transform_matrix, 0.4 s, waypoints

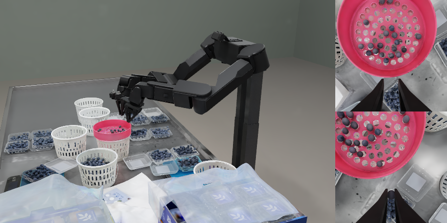R 599 -91 192, 26 18 -95, 55 -84 -1, 10. L 593 54 208, 28 -20 -94, -61 -79 -1, 22. Camera 997 1681 858, -33 -88 -34, -94 35 0
right matrix: 0.795 0.547 0.262 0.599 0.516 -0.837 0.183 -0.091 0.320 -0.010 -0.948 0.192; gripper: 0.010
left matrix: 0.742 -0.610 0.278 0.593 -0.577 -0.793 -0.198 0.054 0.341 -0.013 -0.940 0.208; gripper: 0.022

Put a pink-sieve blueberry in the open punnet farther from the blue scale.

right matrix: 0.882 0.376 0.284 0.531 0.356 -0.927 0.121 -0.148 0.308 -0.006 -0.951 0.148; gripper: 0.011
left matrix: 0.730 -0.640 0.239 0.631 -0.609 -0.768 -0.197 0.014 0.310 -0.002 -0.951 0.183
